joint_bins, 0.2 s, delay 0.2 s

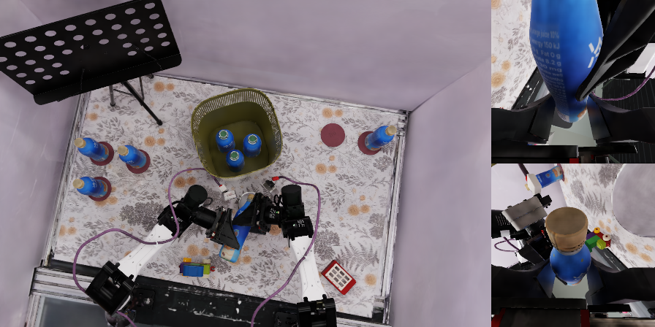R joints 17 104 73 -29 -62 49, 304 -40 179, -4 90 -43, -24 -42 -87, 52. L joints -31 104 65 -2 70 -60, 241 -35 193, -25 -94 -23, 8 -26 96, 53. Camera 300 -60 1547, 14 2 -99, 16 -99 0

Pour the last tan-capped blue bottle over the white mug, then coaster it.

128 128 129 128 128 128 37 128 128 129 127 129 128 36
